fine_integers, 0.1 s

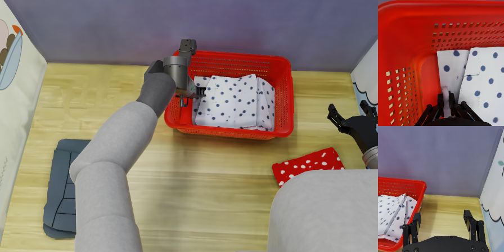R 462 -231 218, 95 14 -27, 14 -99 -2, 72. L 607 132 29, 34 -20 -92, -9 -98 18, 9. Camera 28 147 980, 45 0 -89, 0 -100 0
46202,-23091,21797,-24172,-1550,-18360,7240,60671,13173,2933,28976,-848,5301,926

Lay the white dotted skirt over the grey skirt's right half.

46203,-23092,21798,-24172,-1550,-18360,7240,60266,13220,2427,29051,-957,5166,2418
